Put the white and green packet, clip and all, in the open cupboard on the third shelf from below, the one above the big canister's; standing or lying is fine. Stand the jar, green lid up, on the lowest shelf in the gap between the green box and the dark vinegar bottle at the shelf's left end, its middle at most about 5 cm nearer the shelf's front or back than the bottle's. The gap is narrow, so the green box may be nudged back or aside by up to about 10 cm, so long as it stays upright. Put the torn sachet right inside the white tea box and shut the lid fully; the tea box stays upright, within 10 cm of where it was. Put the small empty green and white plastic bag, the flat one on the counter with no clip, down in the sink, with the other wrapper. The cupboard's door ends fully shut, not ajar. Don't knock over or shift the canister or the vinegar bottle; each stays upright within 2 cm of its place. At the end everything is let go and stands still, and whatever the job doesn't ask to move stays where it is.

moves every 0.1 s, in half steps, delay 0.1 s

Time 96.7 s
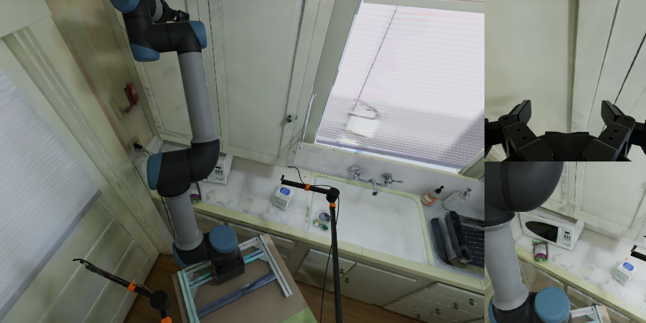C549 R444579494522547586597500476085

hold
hold
hold
hold
hold
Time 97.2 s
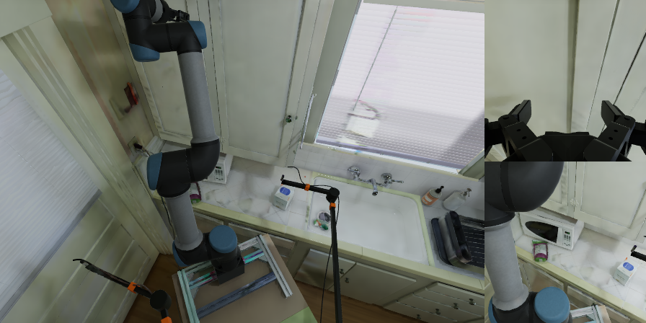C549 R444578494522547586597500476085

done
